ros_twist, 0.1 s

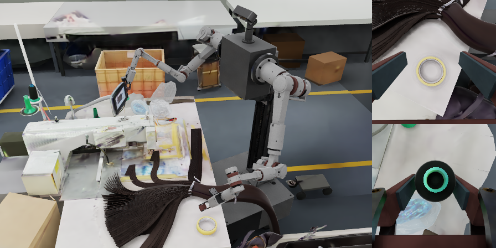R 574 -721 114, 42 -2 -91, -6 -100 0, 52. L 557 492 125, 5 -57 -82, -100 -7 -1, 78. Base. Camera 1104 1366 1277, -37 -74 -56, -90 45 0

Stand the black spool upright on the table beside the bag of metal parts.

right_twist: {linear: {x: -0.182, y: -0.013, z: 0.115}, angular: {x: 0.01, y: 0.00, z: 0.37}}
right_gripper: {position: 0.011}
left_twist: {linear: {x: 0.000, y: 0.000, z: 0.000}, angular: {x: 0.00, y: 0.00, z: 0.00}}
left_gripper: {position: 0.078}
cmd_vel: {linear: {x: 0.000, y: 0.000}, angular: {z: 0.00}}
